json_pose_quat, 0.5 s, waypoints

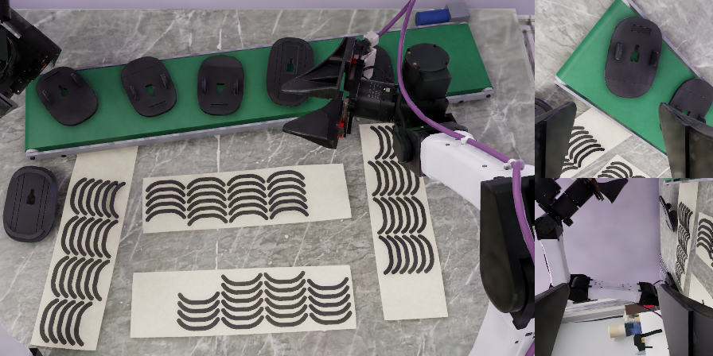R 406 -46 191, 22 97 -10, -16 -6 -99, 85. L 452 360 162, 46 32 -83, 78 -60 20, 79. Camera 2 -5 863, 39 -1 -92, 3 -100 2
{"right": {"position": [0.406, -0.046, 0.191], "rotation": [0.671, -0.729, 0.133, -0.028], "gripper": 0.085}, "left": {"position": [0.452, 0.360, 0.162], "rotation": [0.035, -0.846, -0.448, -0.287], "gripper": 0.079}}

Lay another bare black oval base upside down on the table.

{"right": {"gripper": 0.086}, "left": {"position": [0.492, 0.359, 0.125], "rotation": [0.131, -0.869, -0.338, -0.337]}}
